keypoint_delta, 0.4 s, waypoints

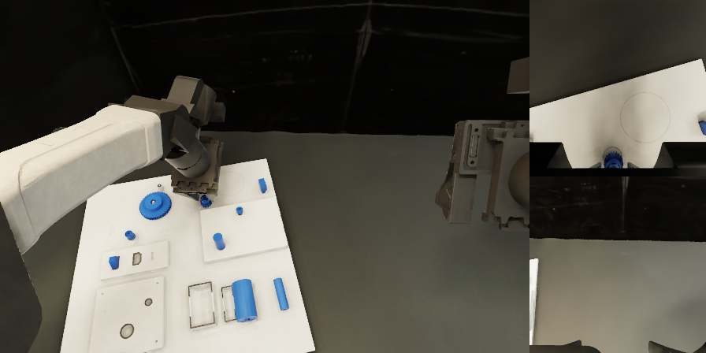R 238 322 196, 3 68 73, 100 0 -4, 73. L -135 507 328, 4 93 37, 100 0 -10, 28. Camera 539, -3 80 60, 100 3 0

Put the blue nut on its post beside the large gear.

R500500500500501500500501500 L499498498476499505527499500
